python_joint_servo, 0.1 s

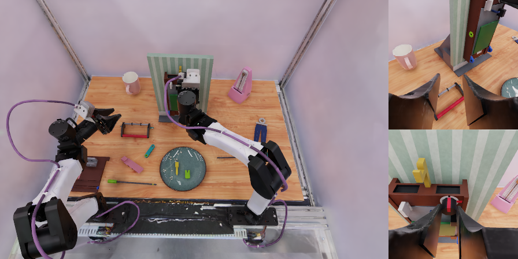R joints 46 99 75 22 46 2, 439 -34 304, 100 -1 -2, -1 -100 -1, 22. L joints 15 60 28 36 52 -2, 333 253 254, 80 -60 3, -60 -80 0, 36. Camera -120 -49 917, 50 -1 -86, 1 -100 2
right.servo_j([0.794, 1.729, 1.316, 0.392, 0.798, 0.033])
right.gripper.move(0.022)
left.servo_j([0.256, 1.049, 0.495, 0.625, 0.903, -0.043])
left.gripper.move(0.036)

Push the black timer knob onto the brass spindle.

right.servo_j([0.799, 1.733, 1.318, 0.394, 0.803, 0.034])
right.gripper.move(0.039)
